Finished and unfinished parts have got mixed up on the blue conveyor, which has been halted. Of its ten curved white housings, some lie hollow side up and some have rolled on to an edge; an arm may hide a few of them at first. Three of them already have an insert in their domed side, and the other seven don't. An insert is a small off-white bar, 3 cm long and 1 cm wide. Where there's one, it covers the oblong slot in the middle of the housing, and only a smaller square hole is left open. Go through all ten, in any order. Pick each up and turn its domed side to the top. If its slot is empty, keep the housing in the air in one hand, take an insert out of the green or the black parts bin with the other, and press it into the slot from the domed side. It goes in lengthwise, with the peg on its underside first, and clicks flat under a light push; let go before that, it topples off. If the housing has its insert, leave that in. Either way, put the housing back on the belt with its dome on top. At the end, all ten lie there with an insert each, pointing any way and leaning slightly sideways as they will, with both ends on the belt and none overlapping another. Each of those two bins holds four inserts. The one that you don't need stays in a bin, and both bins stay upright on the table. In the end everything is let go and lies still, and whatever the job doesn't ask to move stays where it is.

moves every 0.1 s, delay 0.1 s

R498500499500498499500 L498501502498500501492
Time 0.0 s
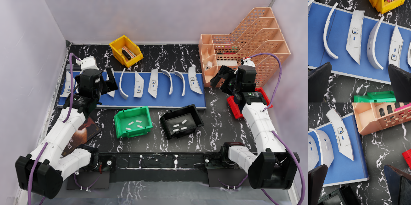C561 R586691382500557582592532478089 L451684379492549587597482519089

R496501498499496498500 L497502505497501502492
R490502496498491496491 L493504511492502504486
R486502494498487494491 L489503517489503505491
R479502491497481492489 L482500525486504507485
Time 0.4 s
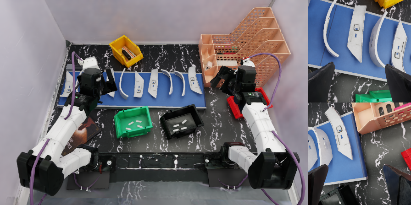C561 R586691381499558581593530479084 L450687380491554584597485519077

R473502489497476491495 L480500528484507508491
R470501488497473490492 L478503529481509508485
R470498488498471490494 L477507528479510508491
R470496489499471490491 L475510527478511508486
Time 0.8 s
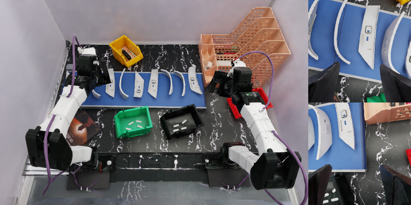C561 R580694378488563577598522497074 L443690389488568573598496520060

R470494489500470490495 L474511526478512508491
R470494489500470490492 L472513525477513508486
R470495489500470491495 L471513524477513508491
R478493492501478494500 L479508514484511506494
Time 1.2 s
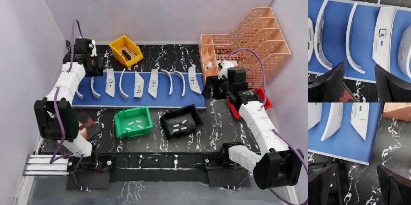C561 R573696374475568569597513522065 L435694400488582557599507511044

R478494492501478494495 L480512511484510505491
R477493491501477494495 L479514510484510505491
R473494489500473493491 L478516517486509504488
R471495488500471492494 L479521515487508504494
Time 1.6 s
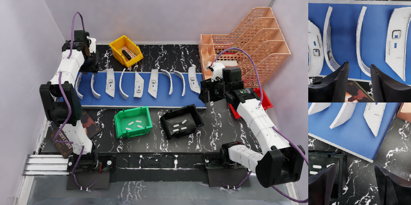C561 R567697371467571562591507541058 L429699406487589544599513502032

R472496486500470492492 L487518505490506502500
R472497485500470493495 L493510502494505501500
R473497485500470493492 L496501502498503500500
R474497484500470494494 L496496502
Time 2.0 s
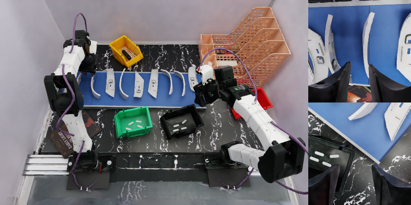C561 R560699367458576550578501563049 L425707408487593534599516495027

R474497484500469494491 L496495503
R474497483499469495495 L496495503
R474497483499469495492 L497495503
R474498482499469495495 L497495502
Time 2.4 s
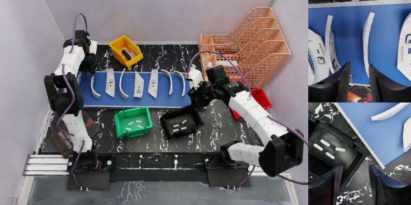C561 R554700363452580536558498581040 L425707408487593535599516494027

R475498481500470496491 L497496501
R475498481500470496495 L498498500
R476498481499470496492
R476498481499469496495
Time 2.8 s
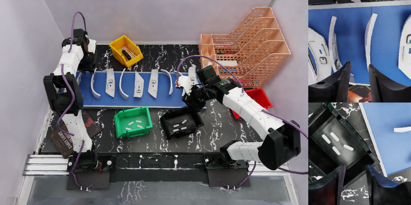C561 R548702358450584521534496594031 L424705409488593535599515494027

R476499480498469496491
R477500479498469497494
R478502479498471497495
R480503481498474498500
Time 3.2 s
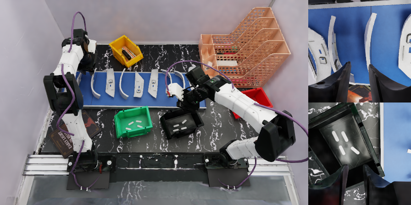C561 R542704354452588506506496600022 L424706409488593534599515494027

R484501484498479499500
R487501488498484500500
R489500491499488501500
R489501491498490502500
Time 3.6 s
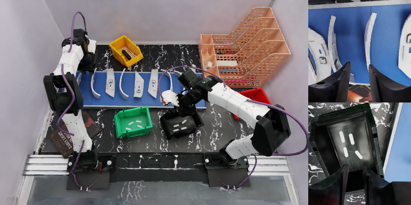C561 R539707351455589497488497599021 L424706409488593534599515494027

R490502491498491502500
R491501492498492502500
R492503493498494502500
R492504493498495503500
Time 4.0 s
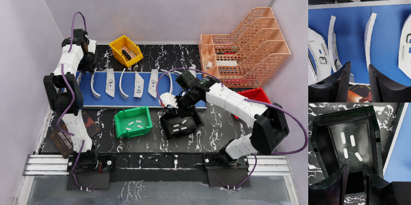C561 R538708350456590495483497598021 L424706409488593534599515494027

R493506493497495503500
R493505493497496502500
R494504493497496502500
R494502493497497502500
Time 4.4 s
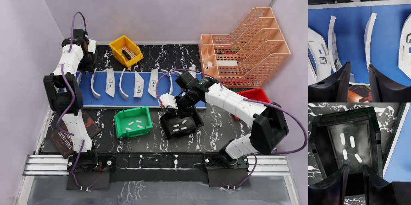C561 R538709350456590495481497598021 L424706409488593534599515494027

R494501493497497502500
R494501492497497502500
R494501492497497502500
R495501493497497502500
R497501495498498501500
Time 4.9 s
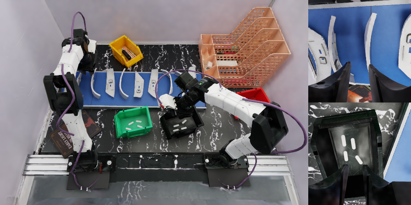C561 R536709349455589493480497598021 L424706409488593534599515494027

R499501497
hold
hold
hold
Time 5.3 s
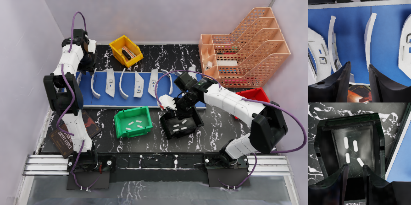C561 R536710348455589491478499598021 L424706409488593534599515494027

hold
R501506500501501497500 L504504505
R501512500502501495500 L507507509501499501500
R499526499503500492500 L508518514
R499535500504500490500 L506527516501498502500
R500529503504502492500 L504524513
R500526507505503494500 L499527508500499502500
